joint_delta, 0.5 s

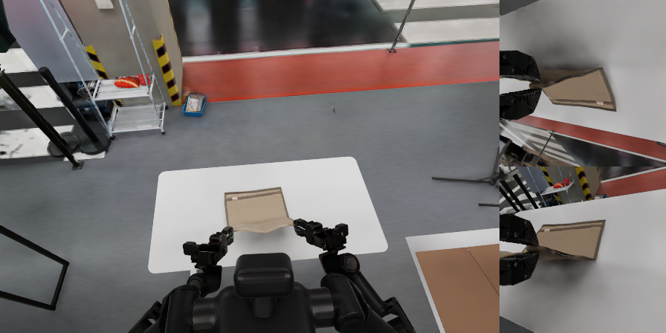R joints 24 -40 -4 -147 -140 -19 -61, 379 -192 196, 59 38 -71, -76 -4 -65, 9. L joints 8 38 -32 -152 114 -44 66, 367 93 204, 63 -38 -68, 75 3 67, 9. Camera -103 33 1392, 57 -3 -82, -8 -100 -1

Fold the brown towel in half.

R517505492486511502513491 L516494506495488508502491
